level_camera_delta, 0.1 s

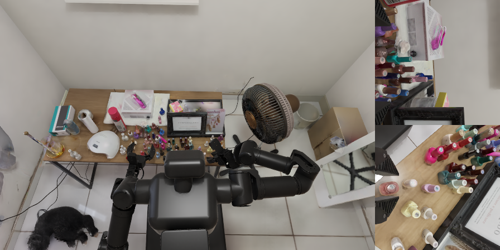R 148 1263 480, -34 88 34, 72 1 69, 34. L -268 1236 565, 10 29 95, 99 3 -11, 108. Camera 1361, 0 87 49, 100 0 0

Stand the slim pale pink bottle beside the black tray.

R481472517502502501501
